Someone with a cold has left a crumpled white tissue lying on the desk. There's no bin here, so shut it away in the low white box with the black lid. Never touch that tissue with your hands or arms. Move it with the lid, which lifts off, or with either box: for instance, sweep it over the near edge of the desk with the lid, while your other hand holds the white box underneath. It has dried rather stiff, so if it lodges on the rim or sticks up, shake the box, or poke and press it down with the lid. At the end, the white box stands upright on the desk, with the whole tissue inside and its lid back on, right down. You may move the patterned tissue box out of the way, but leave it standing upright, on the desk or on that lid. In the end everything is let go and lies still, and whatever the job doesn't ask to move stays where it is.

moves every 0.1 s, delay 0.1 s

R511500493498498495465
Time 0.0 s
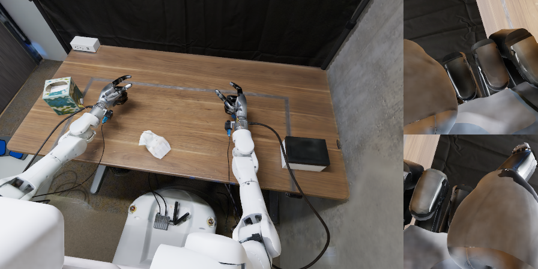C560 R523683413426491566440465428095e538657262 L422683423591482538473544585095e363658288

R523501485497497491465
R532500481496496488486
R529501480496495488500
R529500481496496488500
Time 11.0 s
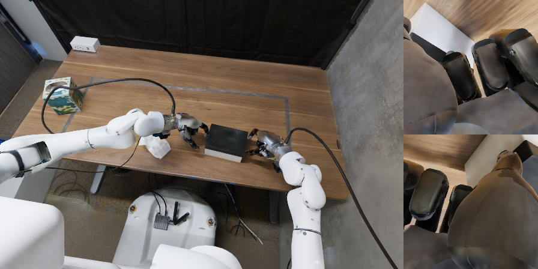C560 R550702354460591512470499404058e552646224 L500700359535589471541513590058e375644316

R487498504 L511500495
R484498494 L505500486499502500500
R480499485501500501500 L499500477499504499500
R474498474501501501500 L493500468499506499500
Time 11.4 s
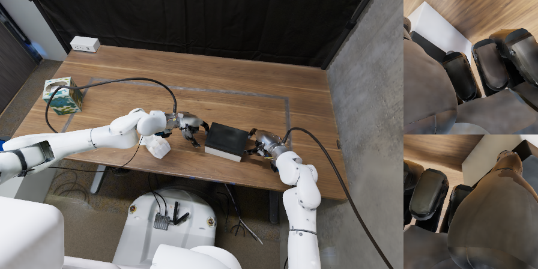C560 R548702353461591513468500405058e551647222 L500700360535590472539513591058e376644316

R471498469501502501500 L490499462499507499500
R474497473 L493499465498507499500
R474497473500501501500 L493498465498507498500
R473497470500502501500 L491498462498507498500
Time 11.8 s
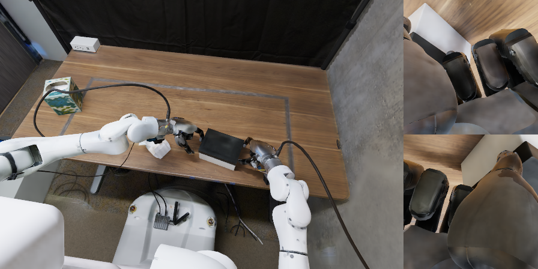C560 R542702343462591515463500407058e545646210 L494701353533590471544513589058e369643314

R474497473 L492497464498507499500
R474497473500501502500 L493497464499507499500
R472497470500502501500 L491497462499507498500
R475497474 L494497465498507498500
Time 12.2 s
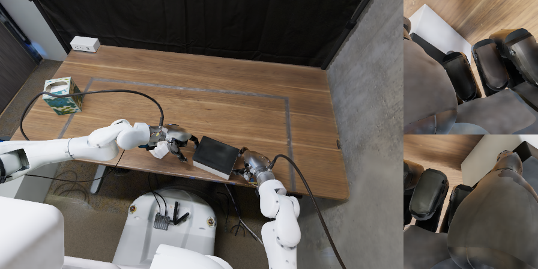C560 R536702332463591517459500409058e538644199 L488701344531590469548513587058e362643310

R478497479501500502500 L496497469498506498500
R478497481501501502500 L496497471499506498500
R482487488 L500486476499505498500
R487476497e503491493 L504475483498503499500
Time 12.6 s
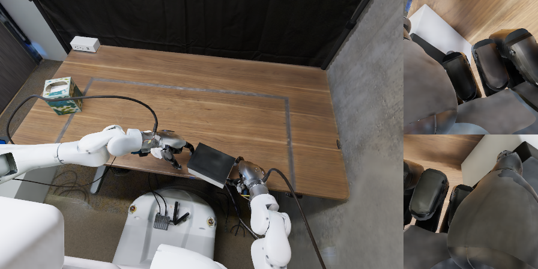C560 R531702323463591518455499411058e532640190 L483701337530590467552513584058e356641308

R494468509502498501500e511496503 L511467494499503498500
R498466516502498500500 L515465502500503497500
R502478527502498501500 L519477513500503497500
R505488536502497501500 L522488521500503498500
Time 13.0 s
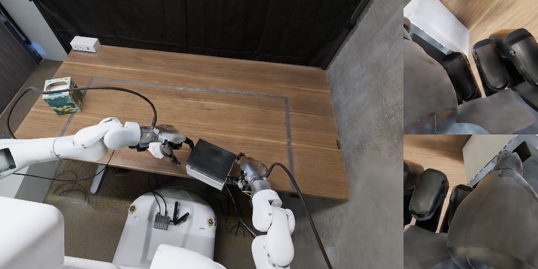C560 R532694326463591517455499411058e534639191 L484692339529590467552514584058e357639310

R505495535502498501500 L521496520499503498500
R504497534502498502500 L520498520499502498500
R504499535501498502500 L521498522499502498500
R506498537 L522498523499503498500
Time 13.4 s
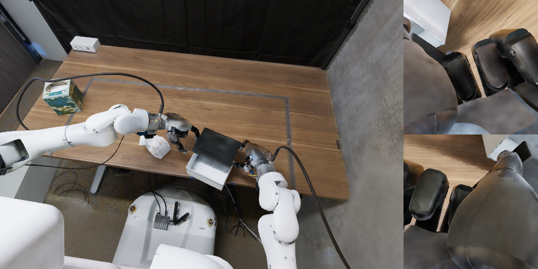C560 R537693338464591518455499411058e541644203 L490691352530590467552514584058e364638316

R505499537 L522498524499503498500
R505500537 L522500524499503499500
R505501536 L522500523499503499500
R503511531 L519510517499503498500
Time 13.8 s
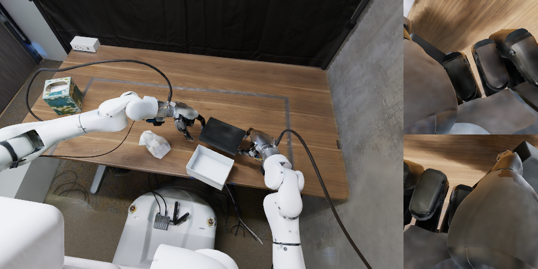C560 R543694352464591518455500411058e546648216 L495692365530590467552514584058e372637321

R501522526501498502500 L517522512499503498500
R498521517 L514522504498503499500
R495524509 L511525496498502499500
R493529505 L510529491
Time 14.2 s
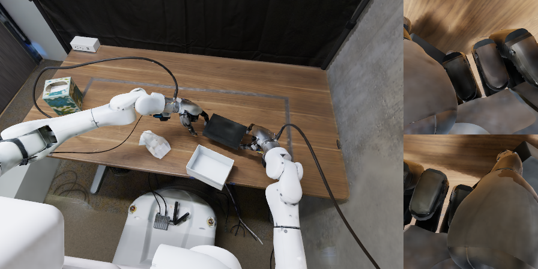C560 R546701360463591518455499411058e548650224 L499700374530589467552514584058e379637323

R491524501 L508524487499503499500
R491522501 L507522487499503499500
R493522503 L509522489500503498500
R492521502 L509521488499503498500
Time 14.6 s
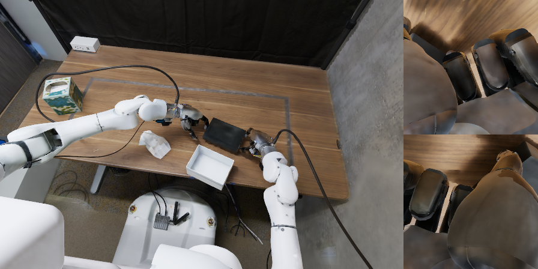C560 R546712361463591518455500411058e547652226 L499710374530590468552513584058e382639322

R491515501 L508516487498503499500
R499504500 L502505492499502499500
R505499497 L497499494499502498500
R509498495 L493499496499502498500
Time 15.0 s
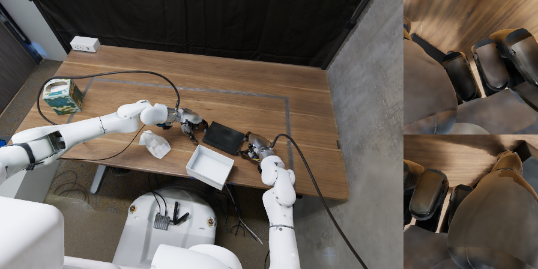C560 R546717360462591518456499410058e546652227 L498716374530589466553514584058e383641321

R508499497 L496499498
R512493496e508492496 L493491502
R515485494e510490494 L488484505
R513488496 L491486505
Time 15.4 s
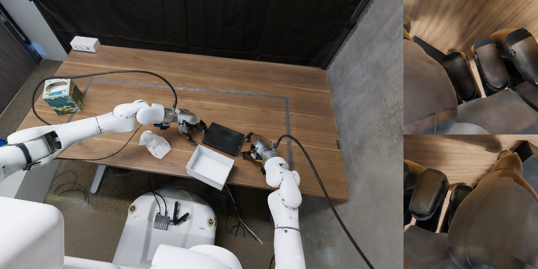C560 R549715359461590518457499410058e548651226 L495714373530589465554514583058e381640321

R506495499 L499492503
L503496499
L502498499
L501498499
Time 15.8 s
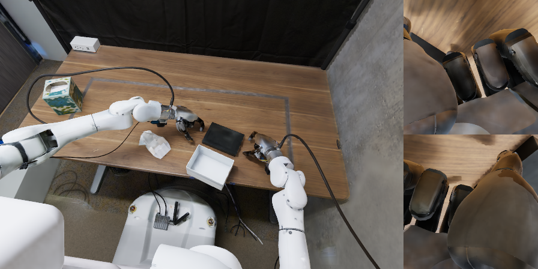C560 R551713358462591518457500410058e549649225 L494712374530589465554514583058e379639321

L501498499
hold
hold
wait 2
R500499492498503503536 L488494504501499502500
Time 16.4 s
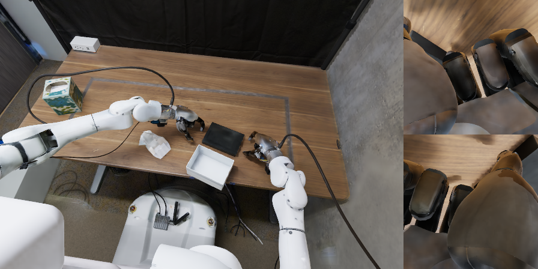C560 R551713358461590518457500410058e549649224 L494711374531589465554514583058e378639321

R500498485497505507536 L475487507501498503500
R499497481496507509518 L469482511502496504500
R499496480496507510500 L471479511502496504500
R498495480496507510500 L474477510502496503500
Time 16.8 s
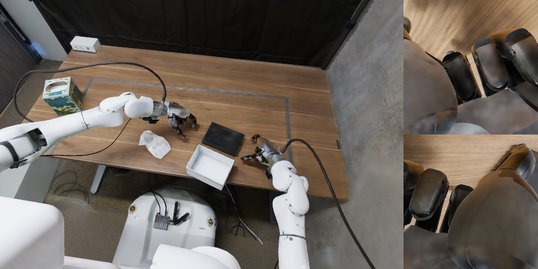C560 R550712352453587517451491413092e547649221 L484707376527591467550516585058e371637321

R500497488497505505500 L484484507502498502500
R499496488497505505500 L483485507502497504500
R496494484497506508500 L477483508502495506500
R496495480496507510500 L470479513504493506500
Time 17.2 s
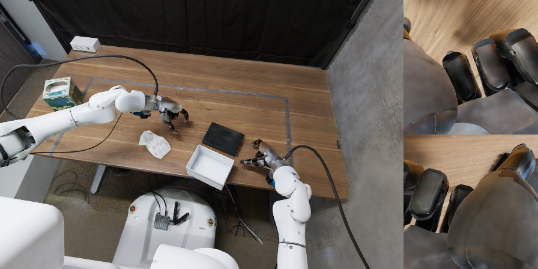C560 R550711346446582517446481418092e545649216 L475701379523593470545517588058e365634320

R498496487497504506500 L482484509503496503500
R498495488498504505500 L483487506502496505500
R495494485497506508500 L475487508503494507500
R494495480495507510500 L468484512504492508500
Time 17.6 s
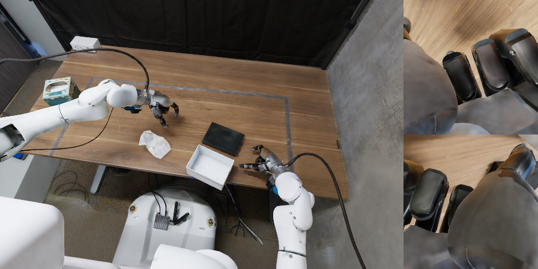C560 R548709340438577517443471423092e542649212 L465696383518595475537517591058e360630320

R497496488497505506500 L481490506502495505500
R497495489498505505500 L481491505502496505500
R494494485497506508500 L472492506503495506500
R493495481495507510500 L465491510503493507500
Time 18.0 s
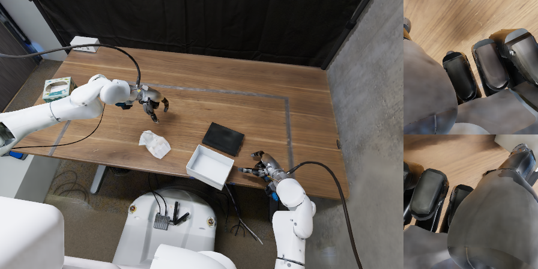C560 R546707334432571519441461429092e539649208 L455692386512597480528516595058e356627320

R497496489497505506500 L479494505502496504500
R496495490498504505500 L480494504502497503500
R494494487497506508500 L472495505502496505500
R493495484495507510500 L464494509502494506500
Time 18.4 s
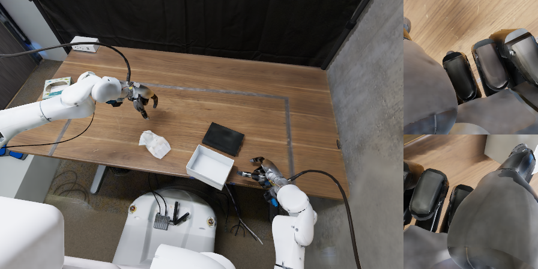C560 R544706329426564521440452436092e536649204 L444689389506598483520515597058e352624318

R496497490497505506500 L478494506501497503500
R496496491498505505500 L478495505501497503500
R494496488497506508500e495497492 L472494507502497504500
R493495486495507510500e495497492 L464493509502496505500
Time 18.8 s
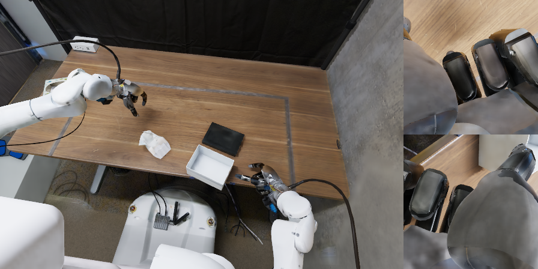C560 R542704324421557524441442443092e532649201 L433688391501599485514515598058e347621316

R497497491497504505500 L477495506502497503500
R496497493497504505500 L478495506502497502500
R494497491496506508500 L472495506502497503500
R493497489496507510500 L463494509502496504500
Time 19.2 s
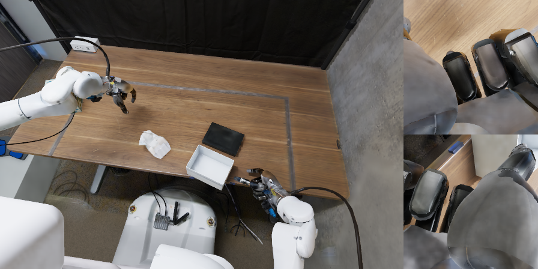C560 R540703320417550527444433451092e531649199 L421686393497599487508513599058e343618313

R496498493498505506500 L478496505501498503500
R497499493497505506500 L478497504501498502500
R495498492496506508500 L471496506501498503500
R495498491496507509500 L462495509502496504500
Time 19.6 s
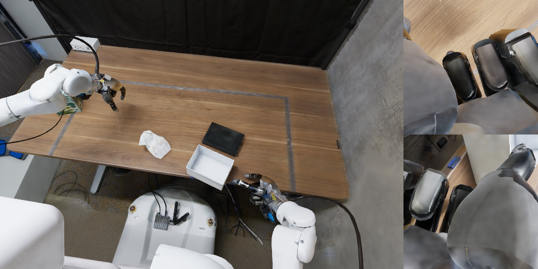C560 R537703317415542531448425459092e528649198 L410684395493599489504512599058e339615310

R497498495498504506500 L477496506501497502500
R497499496497504506500 L476497505501497502500
R496500495496506508500 L470497506501498503500
R495500494496507510500 L462496509501496504500
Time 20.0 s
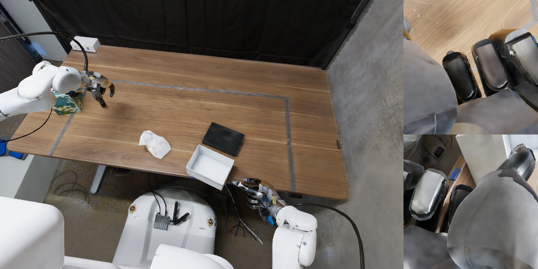C560 R536703314413534536454418466092e525650198 L399682397490599490500510599058e335611307

R497499496498505506500 L476497506501497503500
R498500497497505506500 L476497506501498502500
R497501496496506508500 L469497506501498503500
R496502496496507510500 L460496509502496504500
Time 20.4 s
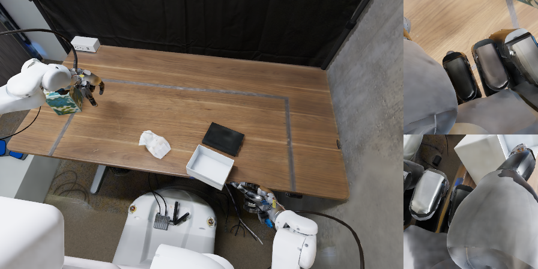C560 R534703312413527541461412473092e523652199 L388681400486599490497509600058e332608304

R498502498497505506500 L475497507501497502500
R498502498497505506500 L476498506501498502500
R497502497497506508500 L469497507501497503500
R497503496496507510500 L460496508502496504500e495498490
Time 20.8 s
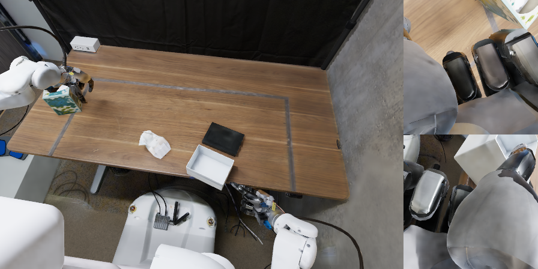C560 R533703311414519547468407480092e521653200 L377680402483598491493508599058e330606301

R499503498497505506500 L474498506501497502500e497501493
R499503499497505506500 L475499505501497502500
R498504498496506508500 L469497507501497503500
R498505497495507510500 L460497508501496504500
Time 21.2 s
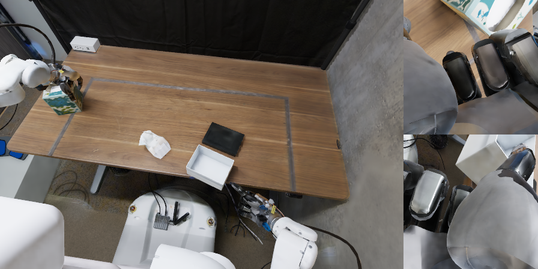C560 R532705309416513552477403487092e518655201 L365679404479598492489506599058e329605298

R499503499497505506500 L473498506501497502500
R499503500498505506500 L475498506501498502500
R498504499497505507500e499501502 L475499506501498503500
R498505498497505507500e501501502 L471499506502497503500
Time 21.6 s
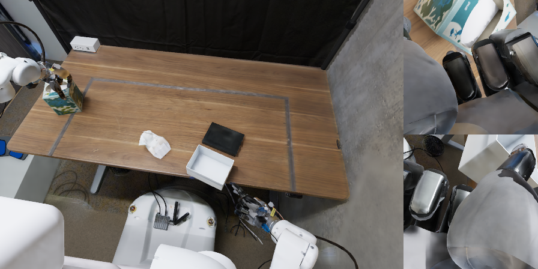C560 R531706309419506558487401493092e517656203 L354678406476597492485504599058e328603296

R501505498497504505500 L477499505501497502500
R500504498497503504500 L481501502500498502500e500506497
R500502500499502502500 L489501501e500507498
R500502500499502502500 L492502502501498501500
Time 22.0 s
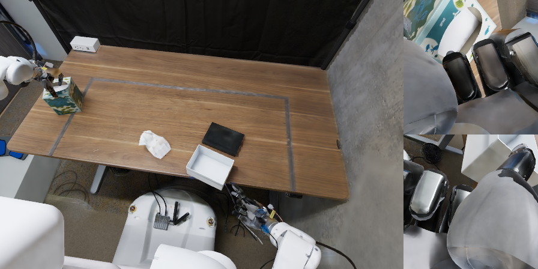C560 R530707308421503562493400497092e517657204 L346678408473596493482502598058e327603295

R500502500499502503500 L491501503
R501504498498502503500 L491503502501498502500
R501505497497502502500e510494493 L491503502
R501505497497502502500 L492503501500498502500
